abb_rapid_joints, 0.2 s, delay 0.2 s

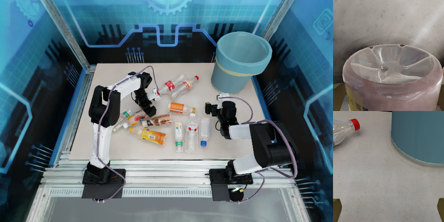R joints 7 88 21 39 9 -1, 376 -284 85, 89 -4 -45, -1 -100 8, 93. L joints -22 130 101 -67 13 30, 362 119 29, -18 -15 -97, -76 -60 24, 90. Camera -116 0 852, 50 0 -86, 0 -100 -1
T_ROB_R: MoveAbsJ [6.6,87.7,21.3,39.4,9.0,-1.5], vmax, fine, tool0;
T_ROB_R: g_MoveTo 93.0;
T_ROB_L: MoveAbsJ [-21.9,129.9,100.6,-66.7,12.7,30.0], vmax, fine, tool0;
T_ROB_L: g_MoveTo 90.4;

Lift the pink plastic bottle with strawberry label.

T_ROB_L: MoveAbsJ [-22.1,130.5,101.0,-67.3,12.4,29.7], vmax, fine, tool0;
T_ROB_L: g_MoveTo 90.6;
